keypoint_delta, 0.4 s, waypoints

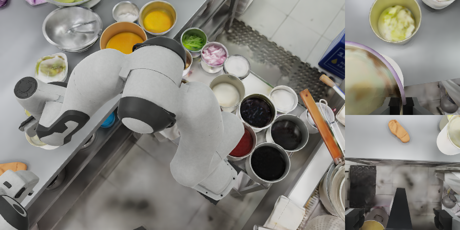R -441 949 20, 1 100 1, 59 -1 81, 78. L -418 1106 318, -4 100 -5, 74 6 67, 3. Camera 1306, 0 96 29, 100 0 0

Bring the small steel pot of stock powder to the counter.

L485572498494501495501501501
